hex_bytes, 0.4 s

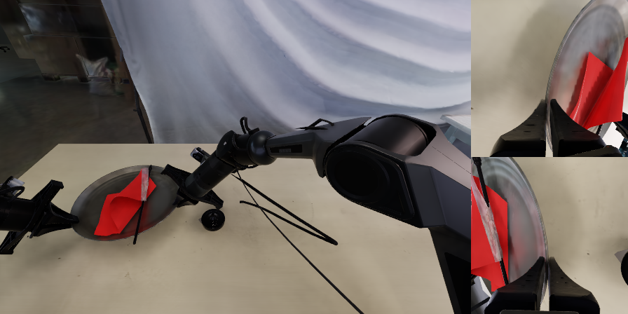R -134 409 359, -63 77 8, 76 64 -10, 3. L -364 405 292, 47 77 43, 58 -63 51, 3. Camera 484, 1 60 80, 100 -2 0

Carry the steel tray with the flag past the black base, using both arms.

7A670CA648057D47C9FFF92F5CD7BE80583C7C2FFF
